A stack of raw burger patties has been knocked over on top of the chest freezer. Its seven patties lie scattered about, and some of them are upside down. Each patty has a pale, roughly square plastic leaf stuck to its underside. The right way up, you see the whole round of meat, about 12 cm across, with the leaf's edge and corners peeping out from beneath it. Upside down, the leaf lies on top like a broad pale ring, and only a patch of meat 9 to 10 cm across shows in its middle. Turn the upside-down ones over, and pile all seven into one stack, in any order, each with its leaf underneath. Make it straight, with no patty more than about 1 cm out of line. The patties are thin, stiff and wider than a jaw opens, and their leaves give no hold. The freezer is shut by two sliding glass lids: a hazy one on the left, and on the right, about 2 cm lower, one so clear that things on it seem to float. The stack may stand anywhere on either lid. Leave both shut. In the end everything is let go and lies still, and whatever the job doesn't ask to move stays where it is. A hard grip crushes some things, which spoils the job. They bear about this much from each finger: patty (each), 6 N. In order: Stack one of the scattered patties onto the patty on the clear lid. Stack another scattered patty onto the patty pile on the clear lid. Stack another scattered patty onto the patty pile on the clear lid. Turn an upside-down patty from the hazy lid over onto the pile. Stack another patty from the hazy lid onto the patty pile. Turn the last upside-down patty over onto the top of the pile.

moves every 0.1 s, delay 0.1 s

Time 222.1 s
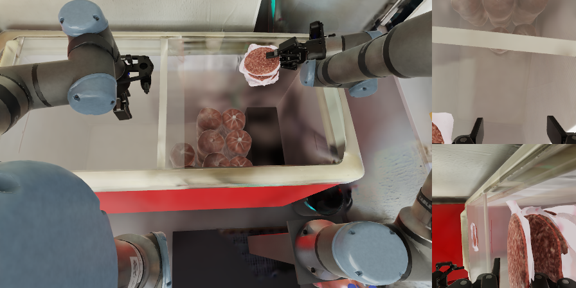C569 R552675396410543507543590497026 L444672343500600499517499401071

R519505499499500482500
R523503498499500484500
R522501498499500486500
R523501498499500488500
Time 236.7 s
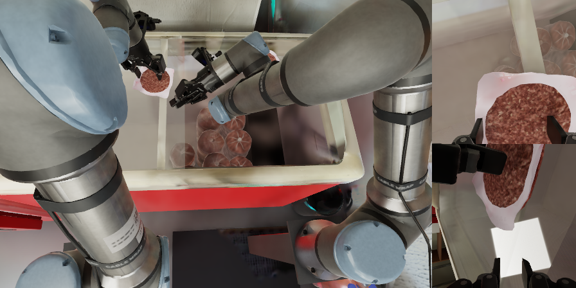C569 R475685354423555466550584523026 L456686379517599497597483482071

L514499499500502500500
L513499499
L512500499500502500500
L511500500
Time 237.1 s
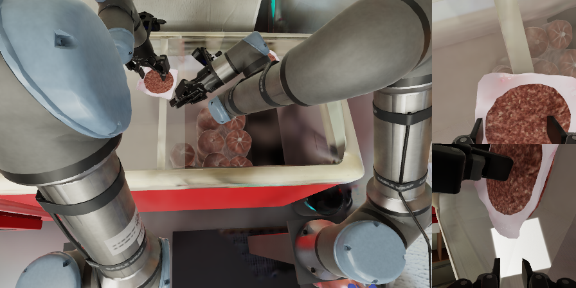C569 R475685354423555466550584523026 L459686379517599496596483480071

L510500500500502500500
L510500500
L509499499
L509499499500502499500
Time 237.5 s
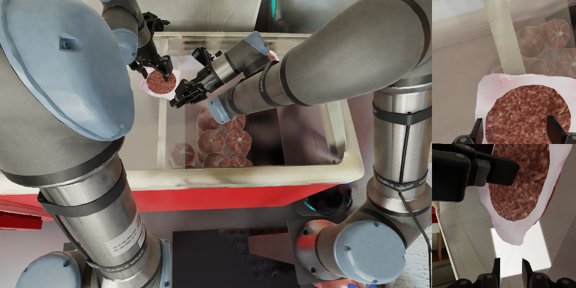C569 R475685354423555466550584523026 L461686378516599496596483479071

L508499499
L507499499
L506499500
L506499500
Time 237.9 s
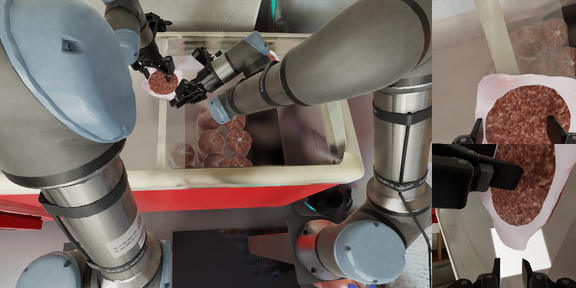C569 R475685354423555466550584523026 L462686378517598496596483478071

L506499500
L506499500
L505499500500501500500
L505499500
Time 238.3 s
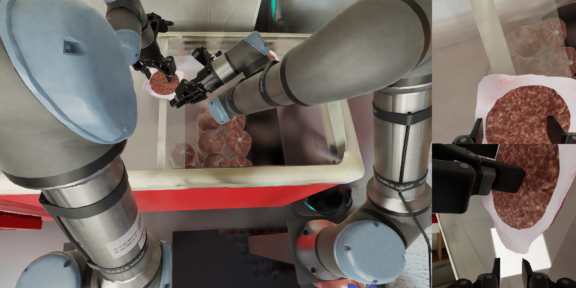C569 R475685354423555466550584523026 L463686378517598496596482477071

L505499500
L505500500
L505500500
L505500500
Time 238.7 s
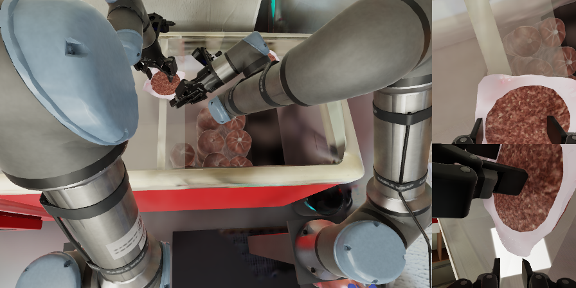C569 R475685354423555466550584523026 L464686378517598496596482476071

L503500500
L501499501
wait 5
L496499499500497501500
L491499498500492502500
R499500499 L486498497501488503500
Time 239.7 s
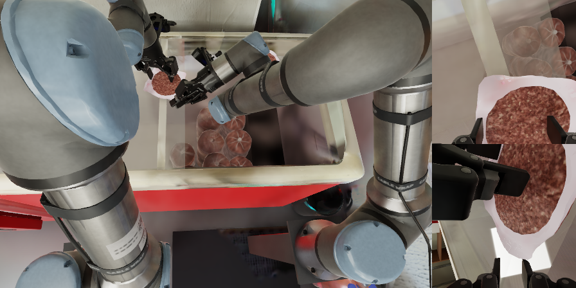C569 R475685354423555466550584523026 L464686378517598496596483477071

L482498497501485504500
L480497496501484505500
R499500500 L478497494501483505500
R499500500 L477497493501483505500
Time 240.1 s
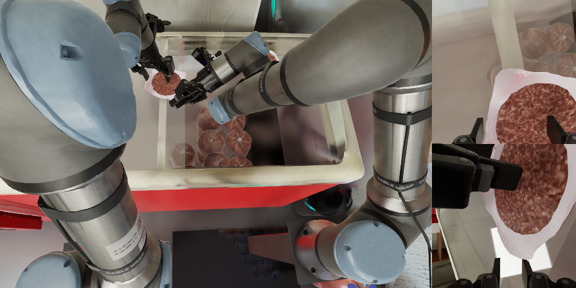C569 R474685354423554466550584523026 L460686377514599498598486489071

L478497493501484505500
R503500504 L481497493501486504500
R508500509 L484497493500488504500
R512501513 L486498493500490503500
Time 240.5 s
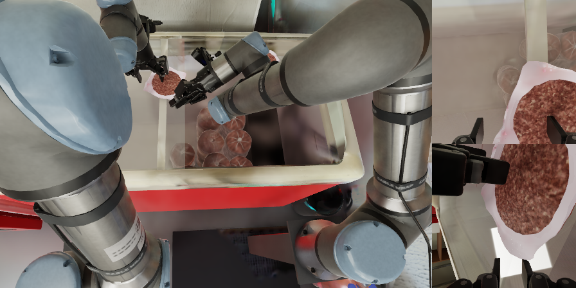C569 R474685354424555466550584523026 L455685375510599500599490502071

R515500516 L488498493500491503500
R516500518 L489498493500491502500
R517500518 L489498494500491502500
R518500519 L489498494500491502500
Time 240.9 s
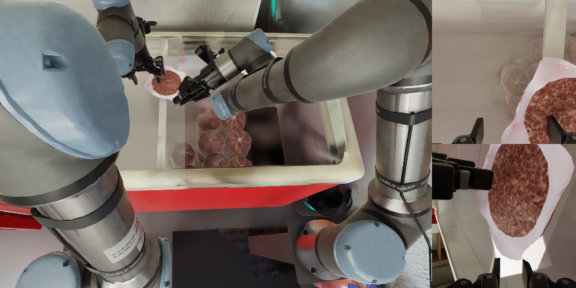C569 R478685357424555466550584522026 L453685374508600500599492510071

R518499519 L489498494500492502500
R514499515500499500500 L491499495500494502500
R511499516 L492499494500493502500
R508499518 L493499493500493502500
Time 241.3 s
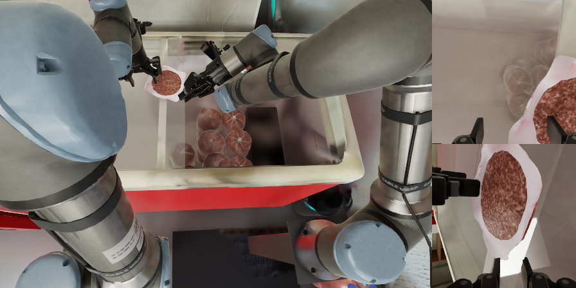C569 R482685361424555465550584523026 L450685373507600500599493516071

R506499521 L493500492500492503500
R505499523 L492500491500491503500
R505500524 L492500490500491503500
R505500525 L492500490500490503500
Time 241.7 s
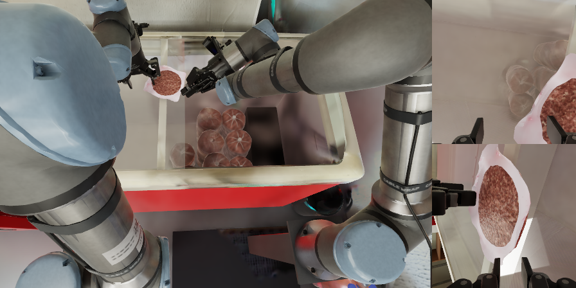C569 R483685366424555465550584523026 L449685371504600500597496522071

R505500525 L492500490500490503500
R502501524500499500500 L493500489500490503500
R498501524 L494501489499489503500
R494501523 L496501488499489503500
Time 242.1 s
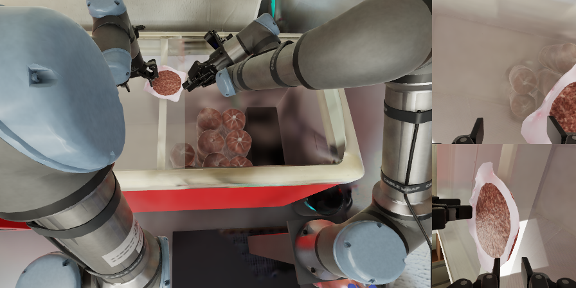C569 R484685372424555465550584523026 L447686368502600500595498530071

R492501523 L497501488499488503500
R491500523 L498501487499488503500
R492500520 L499501489500490503500
R488500515500499501500 L498503491500493502500
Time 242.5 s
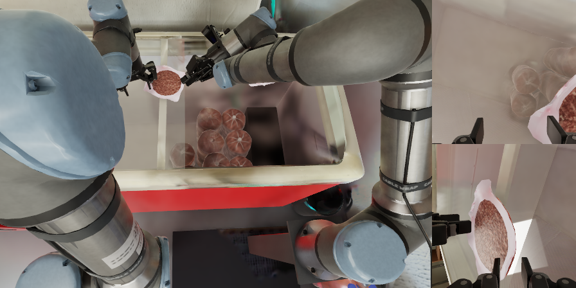C569 R481685377424555464550584523026 L446686365500600499592501540071

R485500509 L497506493500495501500
R486500505 L497505495
R485495500498499503500 L497504497
R487491498497500505500 L498503498
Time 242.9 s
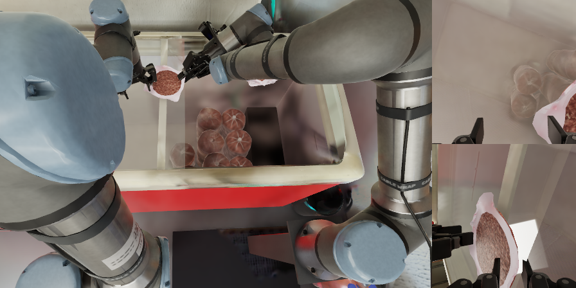C569 R478685379424554464549584524026 L446687364499600499590501543071

R487487496496500507500 L498502499
R488486496496500509500 L499502499
R489486496496500509500
R490486496496500509500
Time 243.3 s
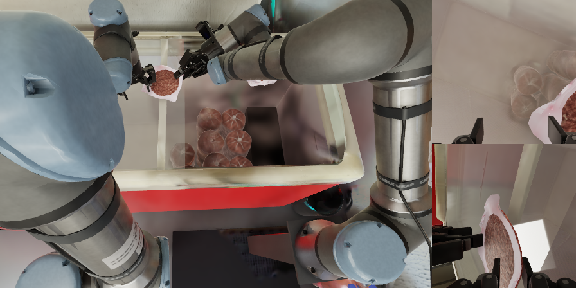C569 R475682379421549462544587521026 L445687364499600499590501544071

R493490497497500506500
R493491497497500505500
R494492497497500505500
R493493497498500504500
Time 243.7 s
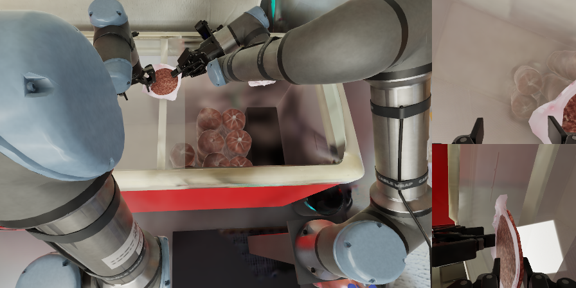C569 R473680378419543461539590519026 L445688364499600499590501544071

R493493497498500504500
R493494497498500504500
R494494497498500504500
R495495498499500503500
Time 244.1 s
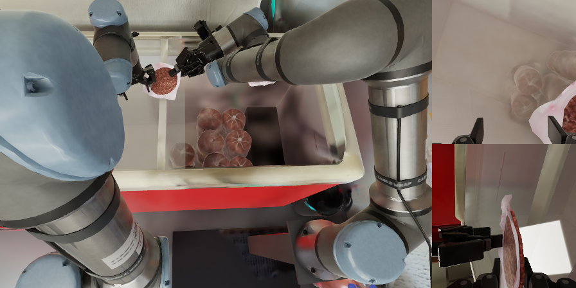C569 R472678377417540460536592517026 L445688364499600499590501544071

R495497498
R495498498
R495499498
R495500498
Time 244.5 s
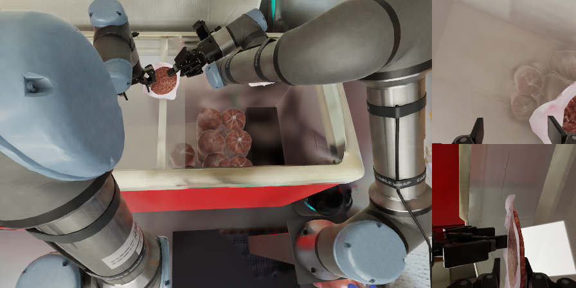C569 R471677376417539460535592517026 L445688364499600499590501544071

R496501498
R496501498
R496501498
R496501498
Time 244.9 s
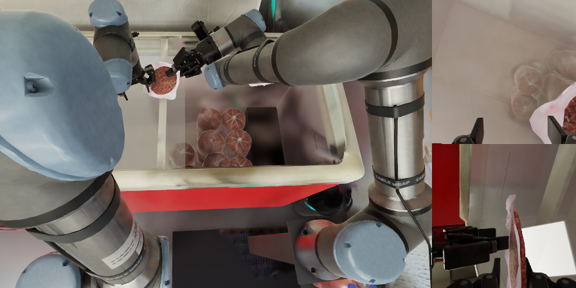C569 R470678376417539460535592517026 L445688363499600499590502544071

R496501498
R497501498
R497501498
R497501498
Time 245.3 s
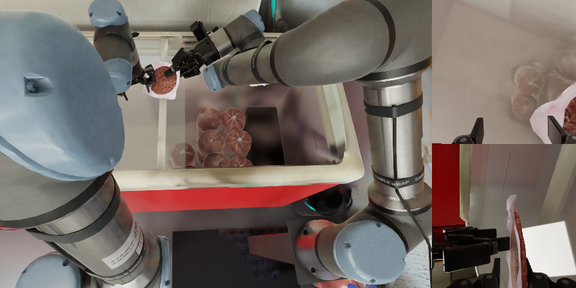C569 R469678375417538460535592517026 L445688363499600499590502544071

R497501498
R497502498
R497502499
R498502499
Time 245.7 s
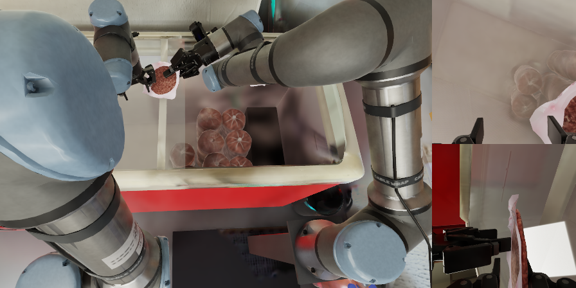C569 R468678375417538460535592517026 L445688363499600499590502544071

hold
hold
hold
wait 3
R500500500500500499486
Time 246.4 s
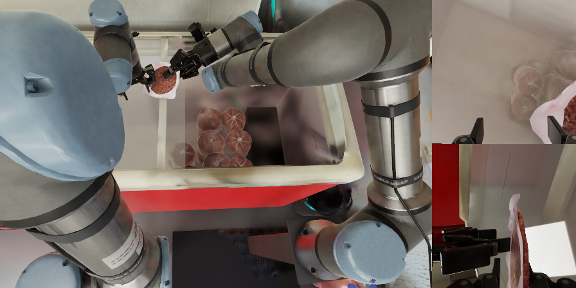C569 R467678375417538460535592517026 L445688364499600499590502544071

R500499500500500499486
R500499500500500499486
hold
R500498500
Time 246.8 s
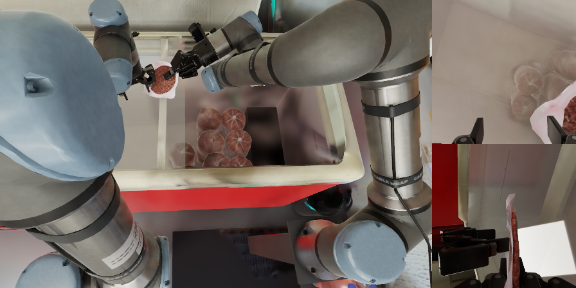C569 R467678375417539460535592516012 L445688364499600499590502544071

hold
hold
hold
hold
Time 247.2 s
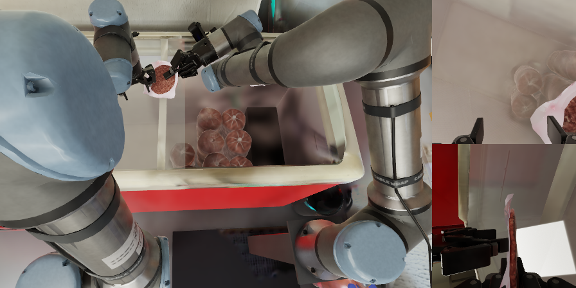C569 R467678375417539460535592517012 L445688364499600499590502544071

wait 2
R501495500500500501500 L495494497
R501490500499500502500 L489489495
R501488501 L485485495
R502486501498500503500 L481484497
R503487502498500503500 L480484499
R503487502498500503500 L480484500
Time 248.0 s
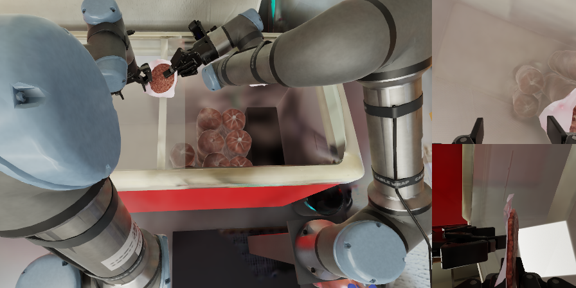C569 R468675375416537460534593516012 L442684362499600499590502544071

R503487502499500503500 L479484501
R503487503499500503500 L479484502
R503487503499500503500 L479484502
R503488503 L481486502
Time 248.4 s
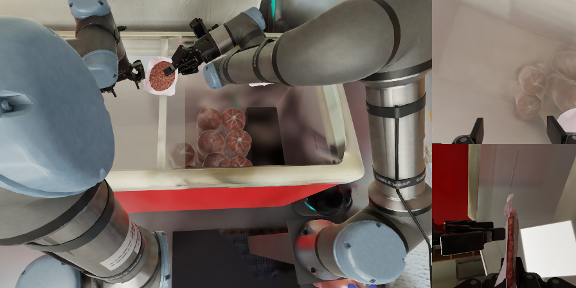C569 R468672375416535459531594515012 L437681363499600499590502544071

R503488503499500503500 L481486502
R503488503 L481486503
R503488503499500503500 L481486503
R503488503499500503500 L480485503
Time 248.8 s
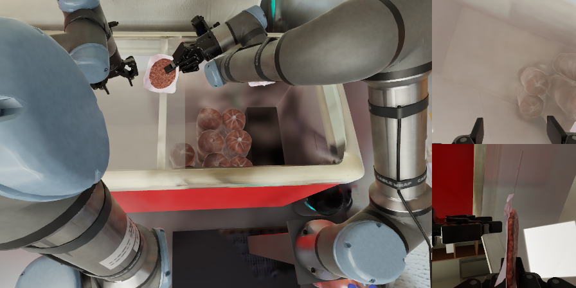C569 R469670375415533459529595514012 L432678363499600499590501544071

R503487502498500503500 L480485503
R504487502498500503500 L479484502
R503487502498500503500 L479485502
R503488503 L481486502
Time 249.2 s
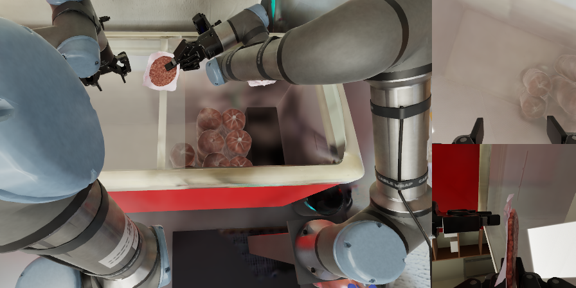C569 R470667376414530458527595513012 L428675364499600499590501544071

R503490503 L482487502
R502492502 L484487502
R502493502 L485488502
R502494502500501501500 L486489502
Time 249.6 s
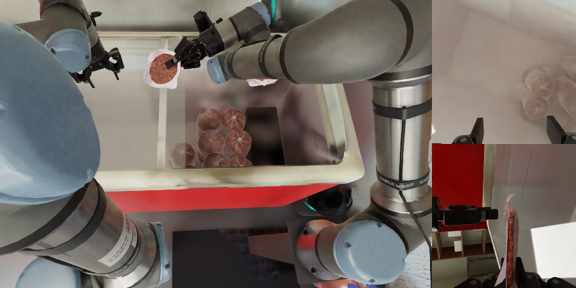C569 R470665376414528458526596512012 L424672364499600499590501544071

R501495502 L487490502
R501496502 L488491502
R501497501499500501500 L489492501
R501497501 L490492501
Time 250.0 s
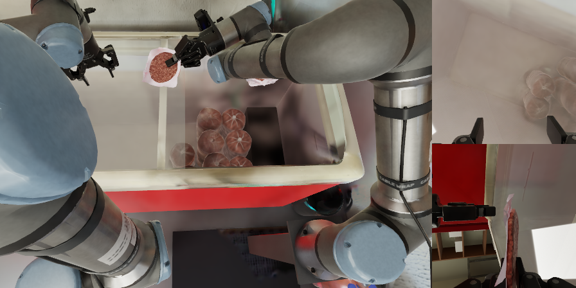C569 R470664376413528458525596512012 L421670364499600499590501544071

R502497501 L491493501
R501497501 L492493501
R501497502 L492494501
R501497502 L493494501
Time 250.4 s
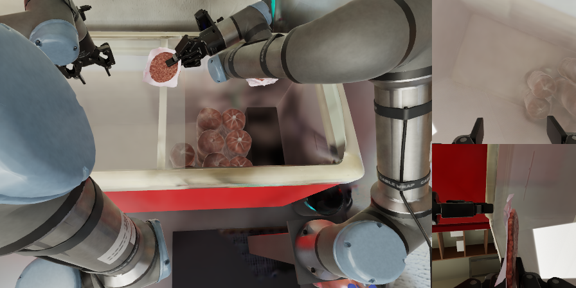C569 R470663376414527458525596511012 L419668365499600499590501544071

R501498502 L494495501
R501498501 L494495501
R501498501 L495496501
R501498501500500501500 L495496501
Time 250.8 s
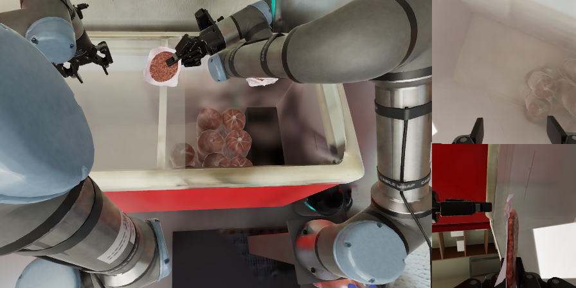C569 R471663376413527458525596511012 L418668365499600499590501544071

L495496501
L495496501
R500499500 L495496501
L496496501
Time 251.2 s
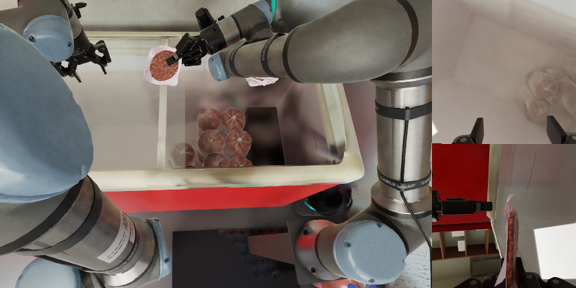C569 R471662377413526458524596511012 L417667365499600499590501544071

L496496500
L496496500
L496496500
R500500500 L495496501
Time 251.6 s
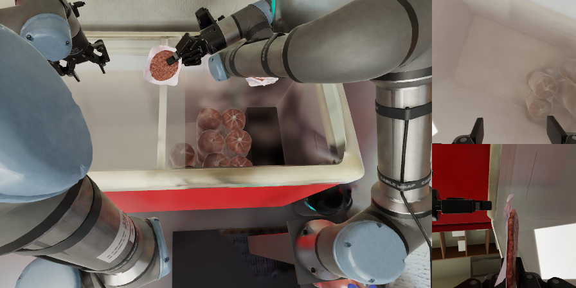C569 R471662377413526458524596511012 L416666365499600499590501544071

L496496501
L497497501
L498498501
L498498500
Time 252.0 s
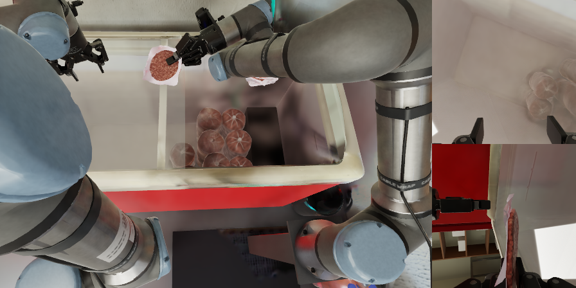C569 R471662377413526458524596511012 L415666365499600499590501544071

L499498500
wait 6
R512500502500502500500
R545502504501506499500
R591505503502511497500
R640509494502516496500
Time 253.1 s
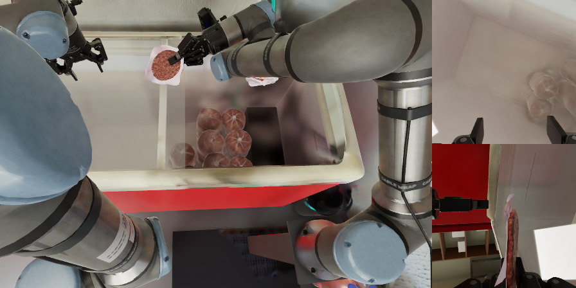C569 R477662377412527460524596511012 L415665365499600499590501544071

R622508492502514496500
R645511473501516495500
R608509474501512497500
R624511454500514496500
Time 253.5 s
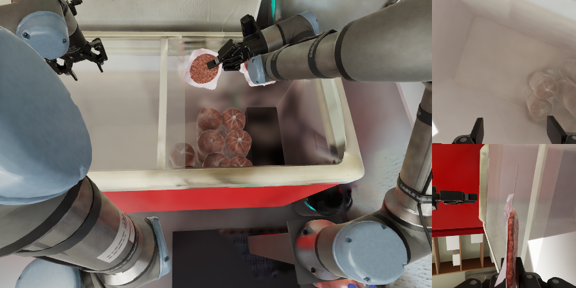C569 R509664375409531472529595510012 L415665365499600499590501544071

R592508461500510497500
R602510444500512497500
R596510436500512498500
R582509439500510498500
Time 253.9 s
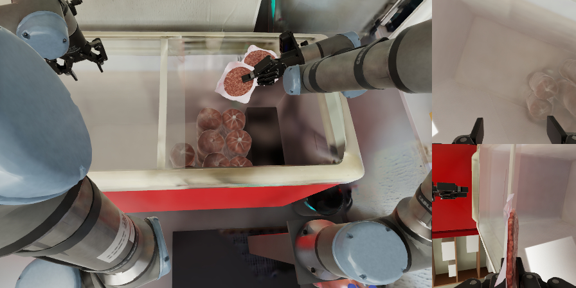C569 R534666364408533481533594507012 L415665365499600499590501544071

R559507452500507499500
R535504468500505499500
R518503482
R509502491
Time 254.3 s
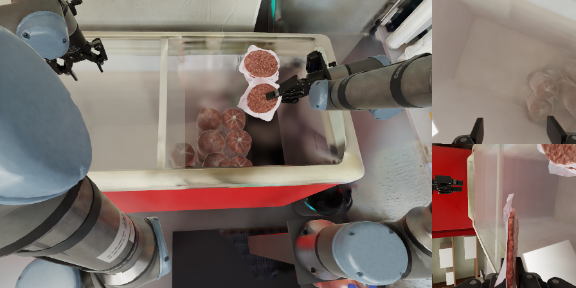C569 R548668353407534487534594505012 L415665365499600499590501544071

R504501495
R502501498
hold
hold
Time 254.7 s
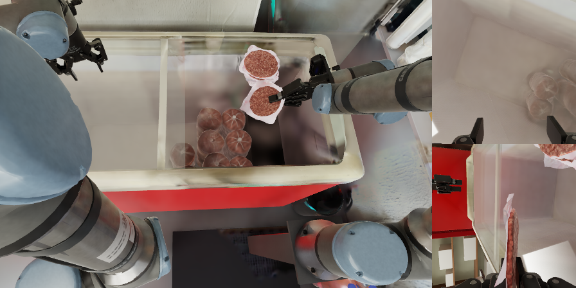C569 R549668352407534488534594505012 L415665365499600499590501544071

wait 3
R500506500
R500512500
R500518500
R500521500
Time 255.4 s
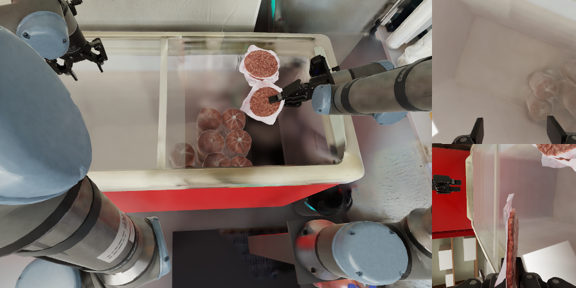C569 R549670352407534488534594505012 L415665365499600499590501544071

R500519500
R500520500
R500520500
R500522499
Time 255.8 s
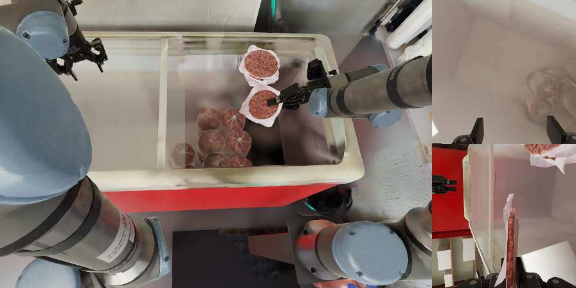C569 R549674352407534488534594505012 L415665365499600499590501544071

R500521499
R500520499
R497517499501499492500
R495516499502499484500
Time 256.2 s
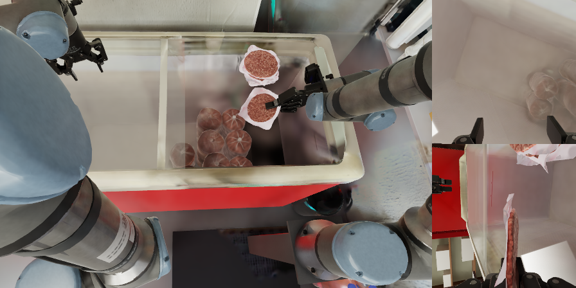C569 R549680352408536488536593505012 L415665365499600499590501544071

R492507499503500477500
R490499499504500472500
R488492499505500470500
R487488499505500468500
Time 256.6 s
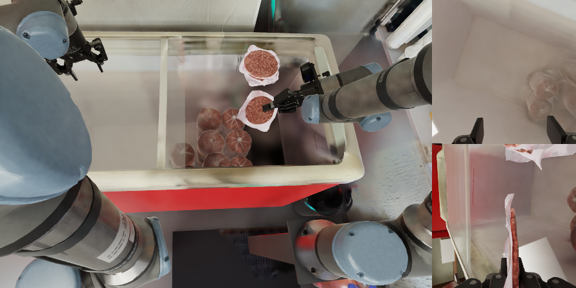C569 R547681351416553488552585507012 L415665365499600499590501544071

R486487499505501468500
R485486499505501467500
R484486499505501467500
R483486498505500467500
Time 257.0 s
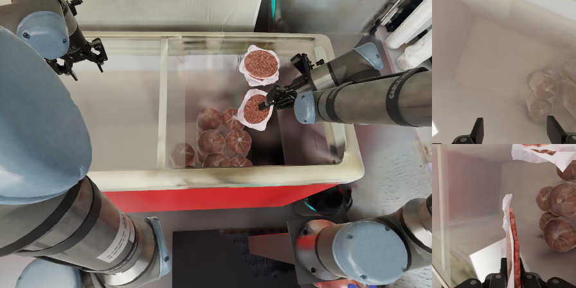C569 R543678351433574490573567510012 L415665365499600499590501544071

R483487497505500468500
R482488497505500468500
R485490499505500475500
R484491499505500476500
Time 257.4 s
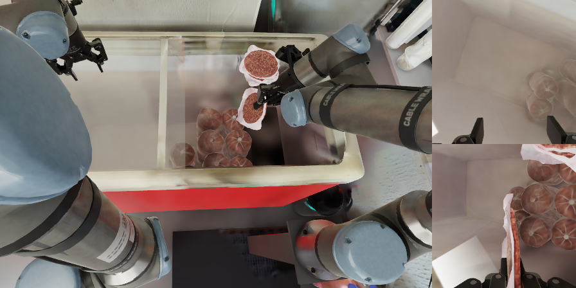C569 R539676350456589493589545512012 L415665365499600499590501544071

R483492498505500475500
R486494499504500480500
R485496498504500477500
R484497498504500475500
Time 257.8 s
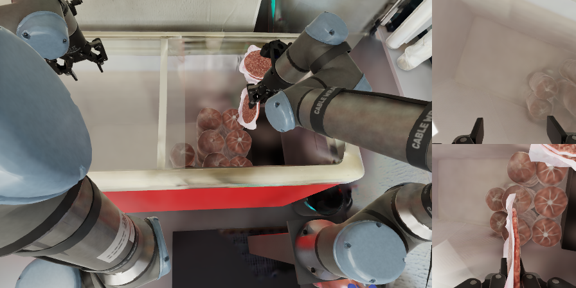C569 R536674350473596496595527513012 L415665365499600499590501544071

R483499498504500472500
R481500498504500470500
R481502498505499468500
R482504498505499468500
